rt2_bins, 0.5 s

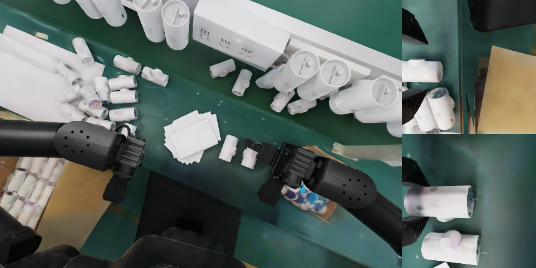R 322 -155 38, 20 15 -97, 14 97 18, 44. L 209 279 88, 5 35 -93, 13 93 36, 69. Camera 264 29 764, 7 2 -100, 23 -97 0

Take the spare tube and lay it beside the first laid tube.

0 128 129 123 128 128 128 255 128 131 127 131 128 129 91
